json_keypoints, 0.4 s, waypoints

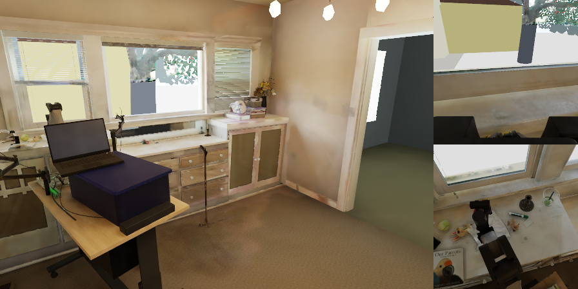R 578 -112 85, 87 -48 -6, -48 -88 1, 23. Camera -2247 705 617, 64 -72 -27, -75 -67 0
{"arm": {"points": [472.9, -54.0, 91.5, 588.1, -93.3, 84.4, 567.5, -130.7, 84.8]}}

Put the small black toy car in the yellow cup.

{"arm": {"points": [489.7, -55.6, 75.3, 602.4, -99.4, 70.8, 586.9, -127.7, 71.3]}}
